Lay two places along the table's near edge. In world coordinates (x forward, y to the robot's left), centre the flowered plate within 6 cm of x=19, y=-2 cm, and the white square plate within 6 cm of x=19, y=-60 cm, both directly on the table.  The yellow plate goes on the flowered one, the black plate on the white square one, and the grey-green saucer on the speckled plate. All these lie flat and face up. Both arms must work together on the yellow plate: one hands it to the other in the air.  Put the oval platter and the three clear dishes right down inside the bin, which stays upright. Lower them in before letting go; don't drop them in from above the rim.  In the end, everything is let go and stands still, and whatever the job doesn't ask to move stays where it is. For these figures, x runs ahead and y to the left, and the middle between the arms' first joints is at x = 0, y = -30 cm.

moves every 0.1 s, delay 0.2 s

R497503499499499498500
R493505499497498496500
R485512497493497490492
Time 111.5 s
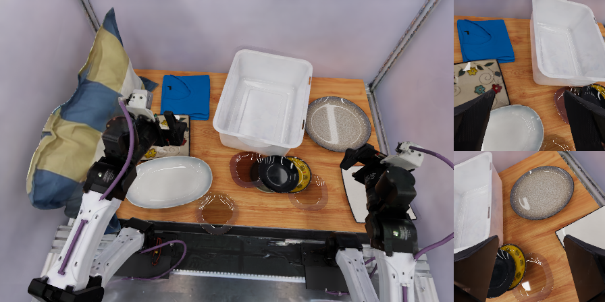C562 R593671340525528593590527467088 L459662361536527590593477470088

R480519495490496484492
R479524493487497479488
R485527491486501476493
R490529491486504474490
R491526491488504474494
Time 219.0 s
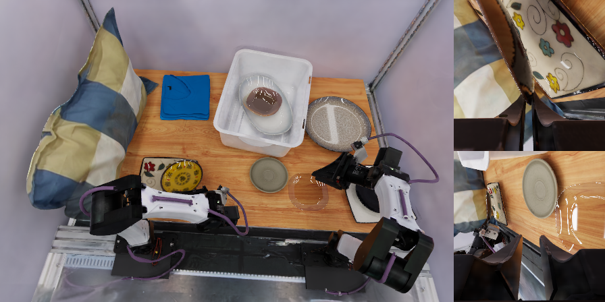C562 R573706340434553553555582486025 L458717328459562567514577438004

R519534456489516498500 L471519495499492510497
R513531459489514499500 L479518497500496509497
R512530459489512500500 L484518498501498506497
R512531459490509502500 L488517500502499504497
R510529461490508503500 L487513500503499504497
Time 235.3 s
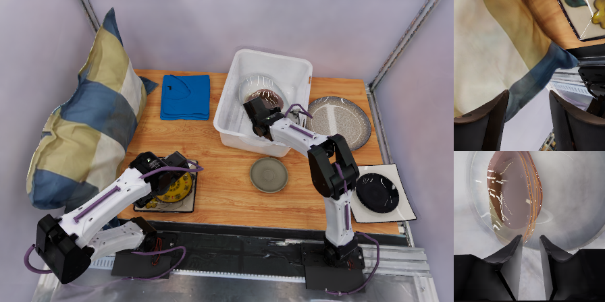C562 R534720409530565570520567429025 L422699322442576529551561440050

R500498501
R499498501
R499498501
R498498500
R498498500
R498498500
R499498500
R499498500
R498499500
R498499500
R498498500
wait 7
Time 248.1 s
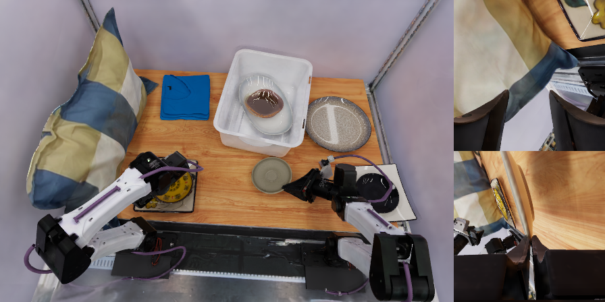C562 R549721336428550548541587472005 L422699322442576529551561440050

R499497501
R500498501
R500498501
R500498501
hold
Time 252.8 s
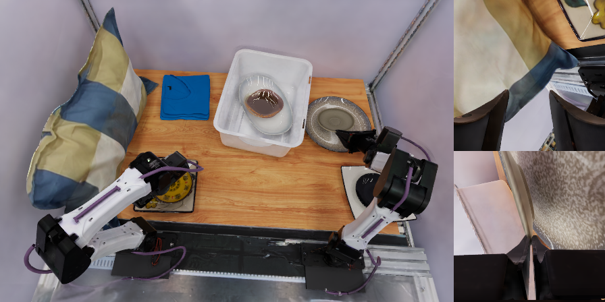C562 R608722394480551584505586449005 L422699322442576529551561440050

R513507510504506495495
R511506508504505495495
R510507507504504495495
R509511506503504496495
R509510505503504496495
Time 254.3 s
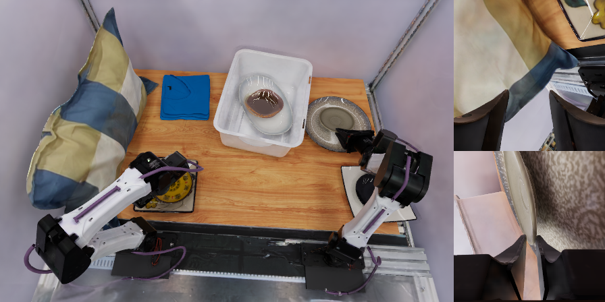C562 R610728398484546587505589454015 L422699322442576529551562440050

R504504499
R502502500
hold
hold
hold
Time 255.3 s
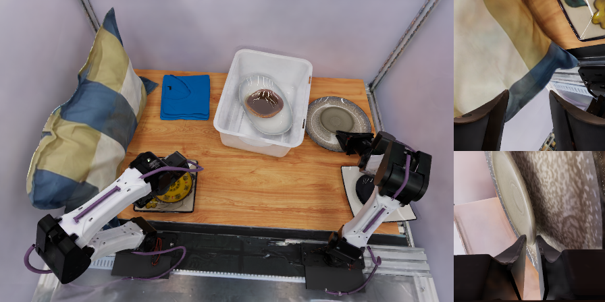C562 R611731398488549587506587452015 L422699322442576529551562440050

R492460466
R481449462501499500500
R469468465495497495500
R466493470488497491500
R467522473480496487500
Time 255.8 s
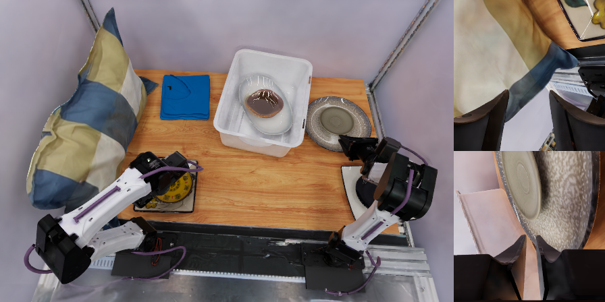C562 R609721387490547588507588454015 L422699322442576529551562440050

R471541470475497485500
R480543467474497482500
R486538465476496479500
R489531464477495478500
R492528462478494477500
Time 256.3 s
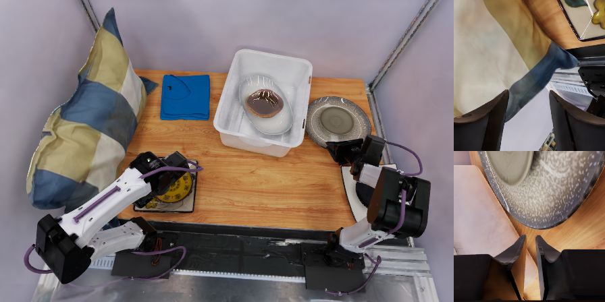C562 R596726381492563577525577441015 L422699322442576529551562440050

R494526459478493477500
R497524457479493477500
R499522455479492477504
R501520454479492477500
R504516454479491477500
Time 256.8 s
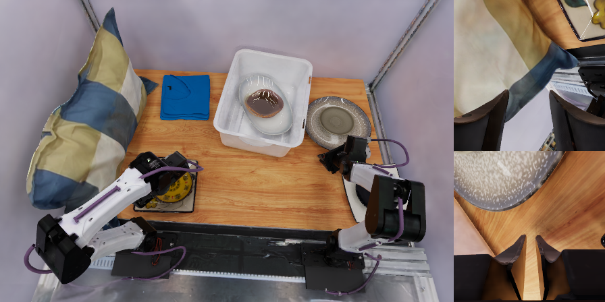C562 R589735372502578562549553431015 L422699322442576529551562440050

R506517449477490476500
R508518445475490476500
R510519441473490475500
R513518438472489475500
R516517435471489474500
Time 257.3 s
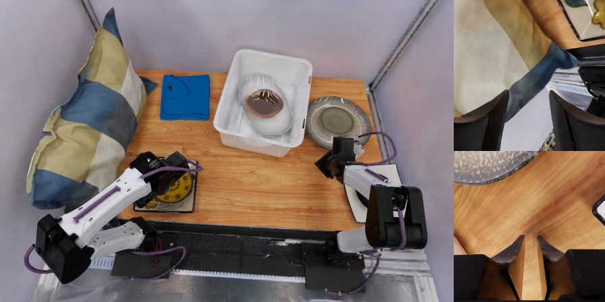C562 R587736364515582555569531434018 L422699322442576529551562440050

R519515433470489473500
R521513432470489473500
R523509433470489472500
R524506433470488472500
R526502436471488472505
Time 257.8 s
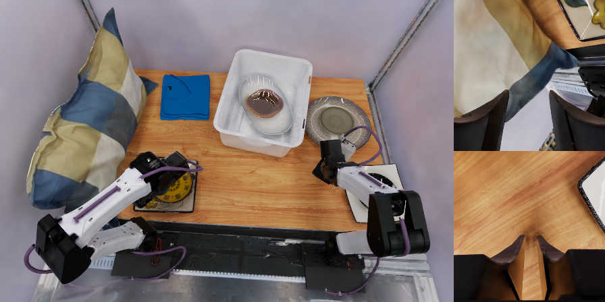C562 R587738355529584545582502443018 L422699322442576529551562440050

R528498438472488472500
R529494442474488471500
R530491444475487471500
R529486451477487471500
R530481457479487471500
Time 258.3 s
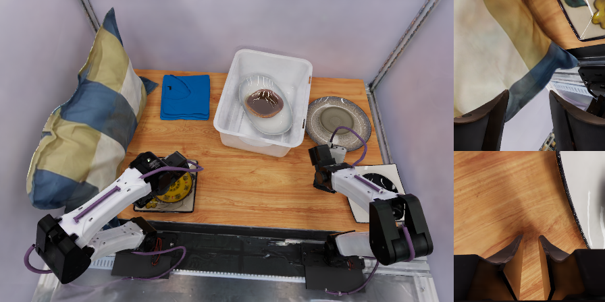C562 R590738342545583534587469461022 L422699322442576529551562440050

R529476463481486471500
R529472467483486471500
R528469470484486470500
R528467472484486470500
R524476475486489474500
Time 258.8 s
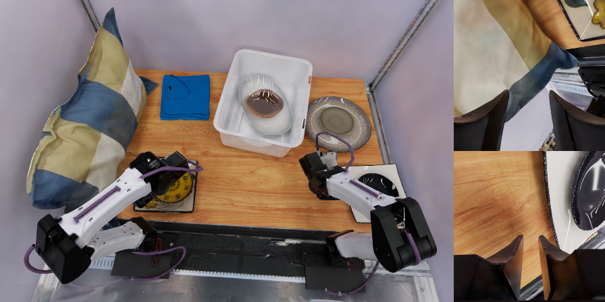C562 R595734332559575530580442485022 L422699322442576529551562440050

R520485478489492479500
R517490481491496483500
R514491485493498487500
R513491488494500489500
R513491488495500490500
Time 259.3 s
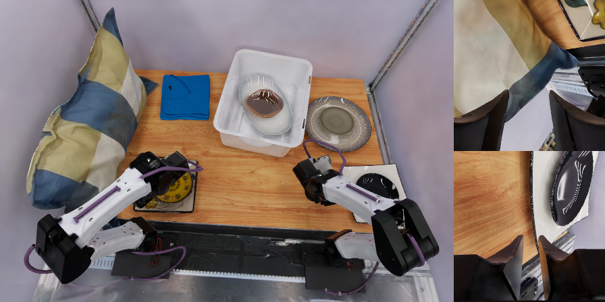C562 R598731328568566532570429501022 L422699322442576529551562440050

R512491488495500491500
R512491488495500491500
R511492489495500492500
R509494490496501494500
R506496492497501496500
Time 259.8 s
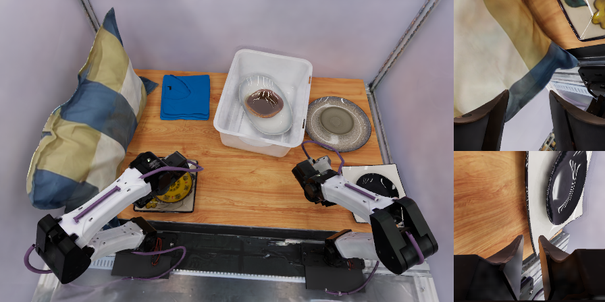C562 R599730327570564531566425503022 L422699322442576529551562440050

R503498494
R501500497
hold
hold
hold
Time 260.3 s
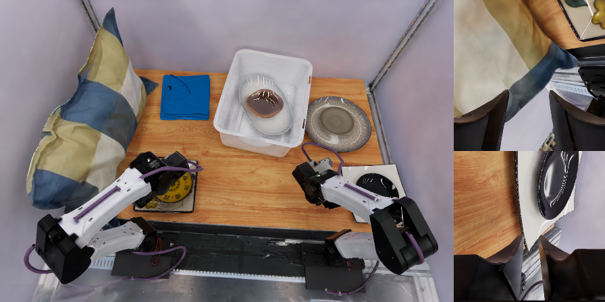C562 R602728324574561529563422505022 L422699322442576529551562440050

hold
R500504501
R501506501
R503511502500499501500
R504514504501498501500
R503516507501497502500
R504516509502497502500
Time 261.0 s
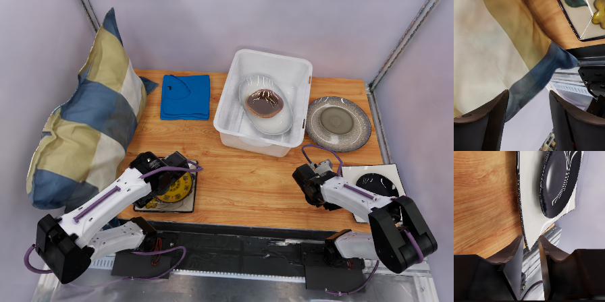C562 R602730323574561528562422506022 L422699322442576529551562440050

R504514512502497502500
R504514513503498502500
R505512514503498502500
R506510514503498502500
R504507513503498502500
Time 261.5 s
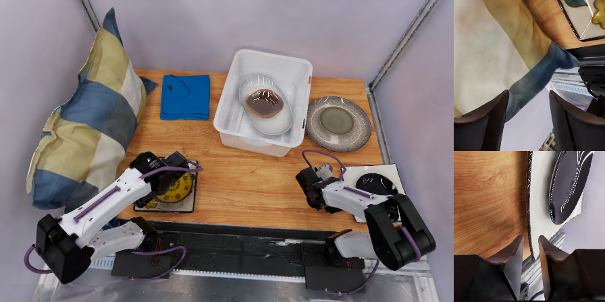C562 R605736323574561529562422508022 L422699322442576529551562440050

R504504513503498502500
R504503512503498502500
R506504511502499502500
R506503510502499502500
R506502511502498502500
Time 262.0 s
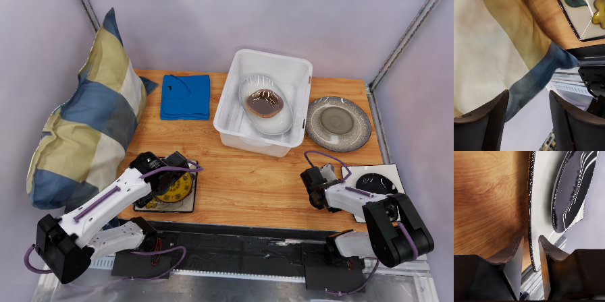C562 R608738324574561529562422508022 L422699322442576529551562440050

R503501510502498503500
R501501509503498503477
R498501509503498504477
R497500509504499504486
R496501509504499504487
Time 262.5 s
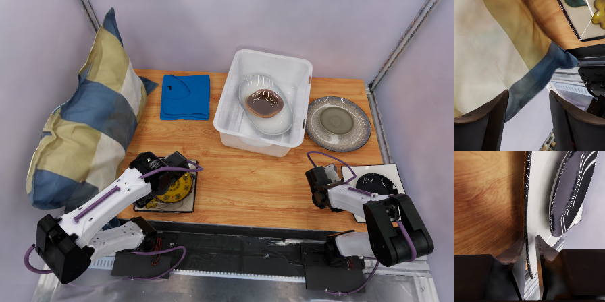C562 R611739324574561528561421510014 L422699322442576529551562440050

R496501509504499505487
R496501509504499504487
R496501509504499504490
R495502507503499504490
R495502506503499504490
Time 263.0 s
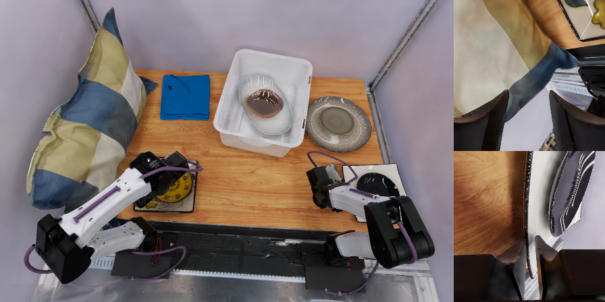C562 R611738325574560529561421510013 L422699322442576529551562440050

R496502505502500503490
R496502504502500503490
R497503502
R497502502
R498502501
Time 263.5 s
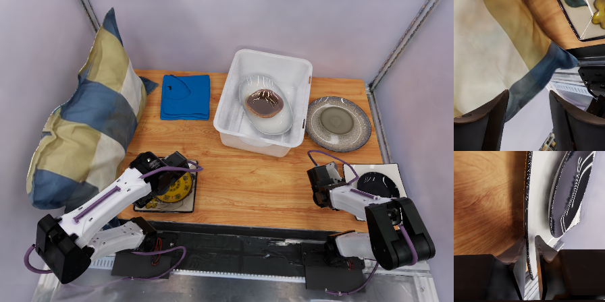C562 R611738326574560531561421508013 L422699322442576529551562440050

R498502501
R498502501
R498502501
R498502501
R498502501
R498502501
R498502501
R498502501
R498502500
R498501500
R498501500
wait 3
R497500499
R495499499
R489496497
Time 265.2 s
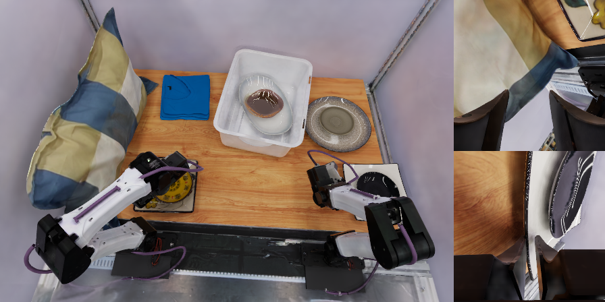C562 R611738327573560531561421507013 L422699322442576529551562440050

R483494494
R471494492498497500490
R464494490498496498490
R472495489498497497490
R473495487499498495490
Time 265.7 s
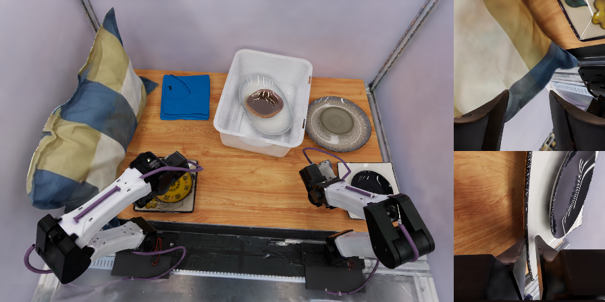C562 R603738328570563534565424508013 L422699322442576529551562440050

R475493486499498494490
R479493487499498493490
R475491489500499493490
R474490491501501493490
R478490493501500493490
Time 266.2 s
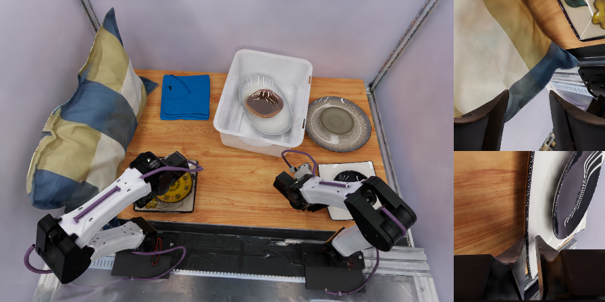C562 R587739326566565537566426513014 L422699322442576529551562440050

R476490495502502493490
R474490495502505493490
R478490497502505493490
R474490498502506493490
R472491497503508494490
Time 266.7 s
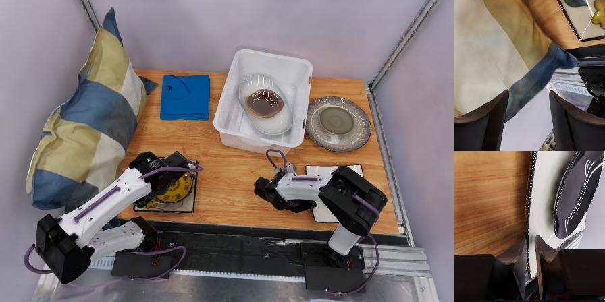C562 R573739324568565533566426512013 L422699322442576529551562440050

R478491499503507494490
R481491501503504493490
R485493502504501494490
R488494504503499494490
R492494505503497494490
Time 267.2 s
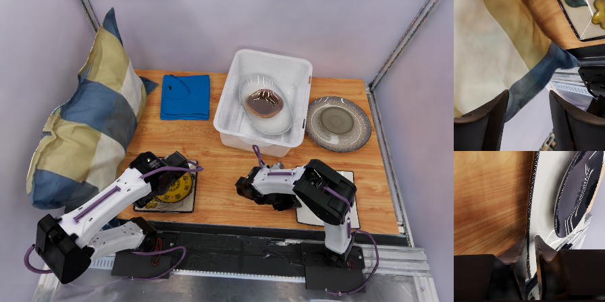C562 R561739324572565525566425504013 L422699322442576529551562440050

R498494506504496495516
R502494507504495495516
R504494507504494495515
R505494508503493494500
R505494509503493494500
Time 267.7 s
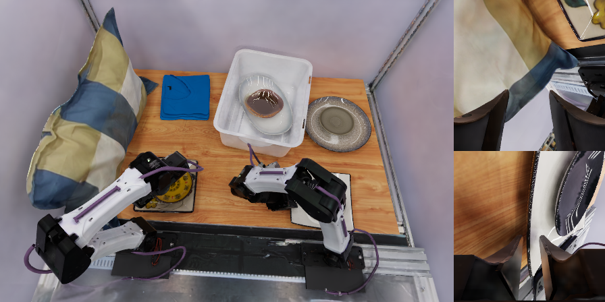C562 R557738323573565522566425502025 L422699322442576529551562440050

R505494509503493494500
R506494509504492494500
R503495509504493494500
R500495509503493494500
R492495509503494494506
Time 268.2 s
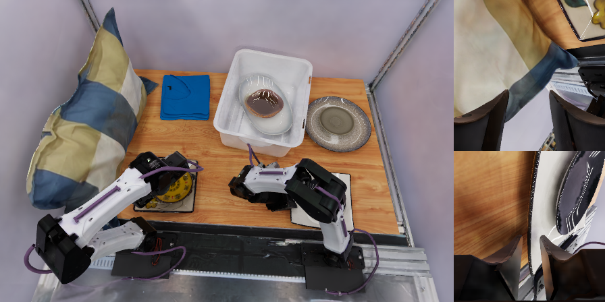C562 R556738323573565522567425502026 L422699322442576529551562440050

R483496509503495495506
R479492507503496496506
R479488504504497497500
R485477502503498497510
R489466500503498496510
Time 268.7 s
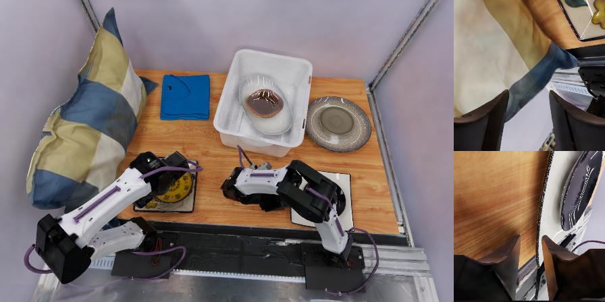C562 R550738323573564524565424504031 L422699322442576529551562440050

R499459500502498494515
R509453499500497490509
R518457500499496487506
R521462501499496487500
R521467502500495488500
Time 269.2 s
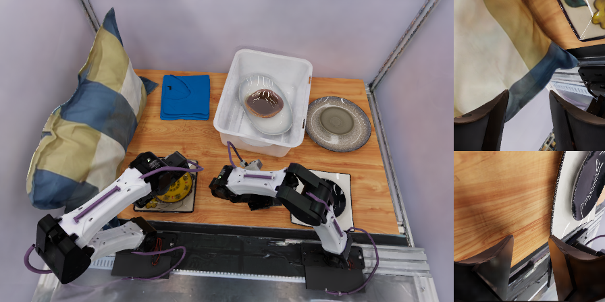C562 R540734323568569525571429500048 L422699322442576529551562440050

R520470503500495489500
R519471504501495490500
R518472505501495490500
R518473505501495490500
R516477505501495491500
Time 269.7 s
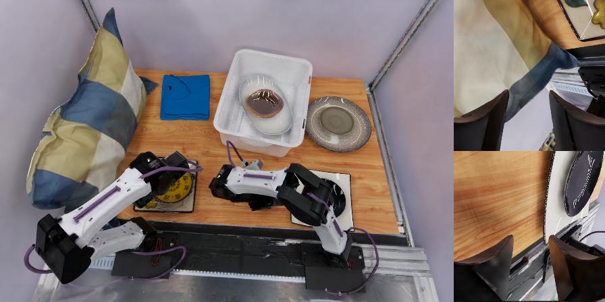C562 R541731322570567524569428501049 L422699322442576529551562440050

R513484505500496492500
R510490503500497493500
R506495502499498495500
R503498501499499497500
hold
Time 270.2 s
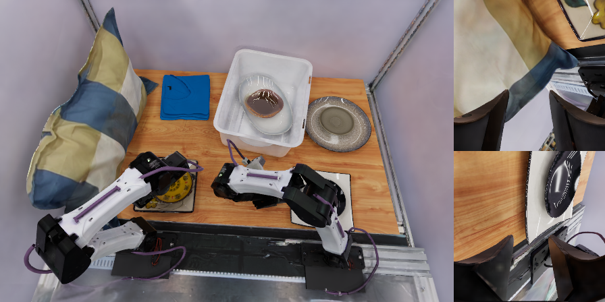C562 R544725323573562528564423502049 L422699322442576529551562440050

R499503500
R498503499
R498503499
R498503499
R499503499
R499503499
R499503499
R499503499
R499503499
R500503499
R500503499
R500503499
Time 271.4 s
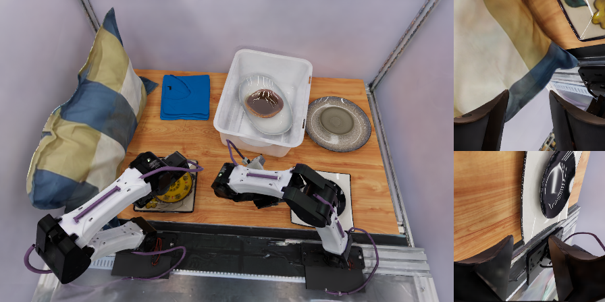C562 R545724323574561528563422504049 L422699322442576529551562440050

R499502499
R499502499
R499502499
hold
hold
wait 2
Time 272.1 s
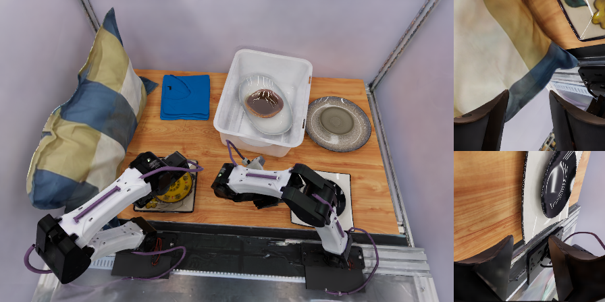C562 R545725323574561528563422504049 L422699322442576529551562440050

hold
hold
hold
hold
hold
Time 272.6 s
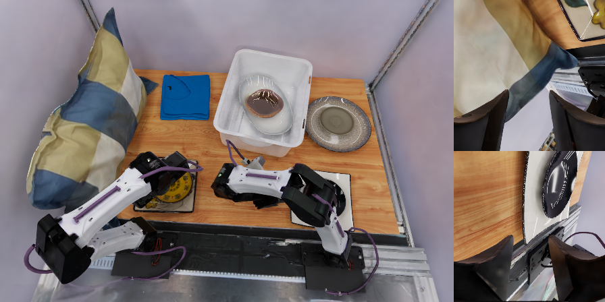C562 R545725323574561528563422504049 L422699322442576529551562440050

hold
hold
hold
hold
hold
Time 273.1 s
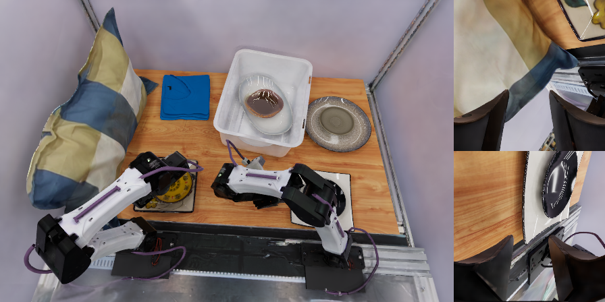C562 R545725323574561528563422504049 L422699322442576529551562440050

hold
hold
hold
hold
hold
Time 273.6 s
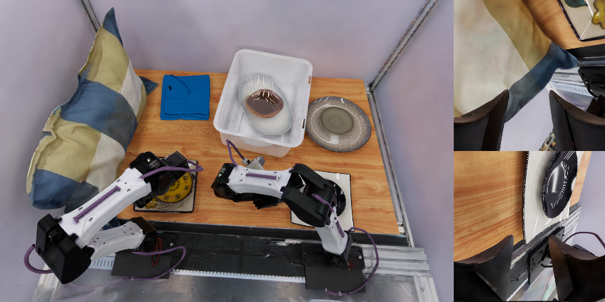C562 R545725323574561528563422503049 L422699322442576529551562440050

done
